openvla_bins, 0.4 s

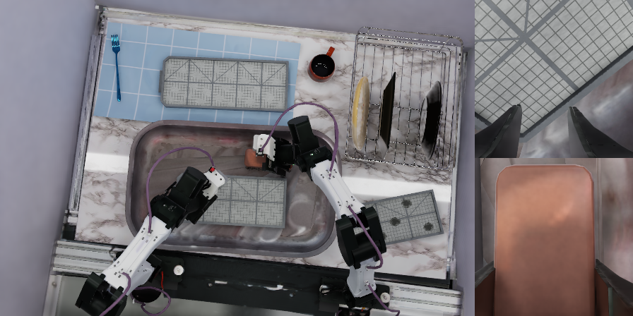R 80 4 1477, -78 6 62, 9 -98 20, 52. L -112 136 1417, 34 -5 94, 72 66 -23, 31. Camera 1505, 0 -14 -99

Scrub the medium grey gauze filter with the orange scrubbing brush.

128 131 139 128 128 129 209 161 152 127 155 169 202 100
